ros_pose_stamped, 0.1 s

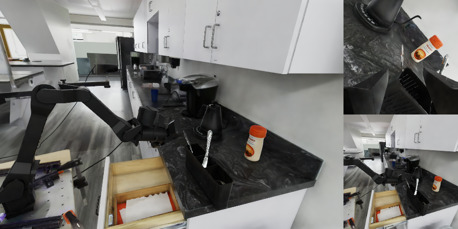R 557 -34 159, 95 1 -30, 22 -72 65, 45. Camera 171 -561 507, 51 78 -36, 84 -54 4
pose: {position: {x: 0.5566, y: -0.0336, z: 0.1585}, orientation: {x: 0.749, y: 0.303, z: 0.550, w: 0.214}}
gripper: {position: 0.0452}

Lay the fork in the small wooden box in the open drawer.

pose: {position: {x: 0.5820, y: -0.0333, z: 0.1445}, orientation: {x: 0.748, y: 0.303, z: 0.550, w: 0.215}}
gripper: {position: 0.0416}
